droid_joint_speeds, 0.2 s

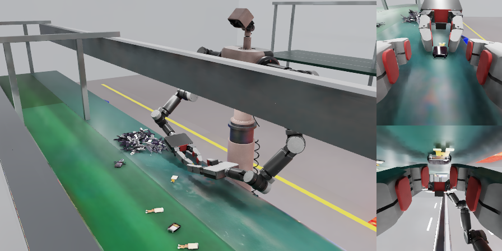R joints -65 96 -101 26 83 -73 -126, 308 7 31, -5 97 -26, -100 -4 3, 46. L joints -92 -71 134 -49 52 -59 -41, 309 49 42, 7 -96 -27, -100 -6 -3, 106. Torso joints 71. Base. Camera 1095 1451 855, -43 -84 -34, -89 46 0

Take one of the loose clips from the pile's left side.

[0.01, -0.02, 0.00, 0.00, 0.01, -0.02, 0.01, 0.57, -0.04, -0.09, 0.00, 0.28, -0.03, -0.07, 0.17, 0.00, 0.023, 0.000, 0.000, 0.00]
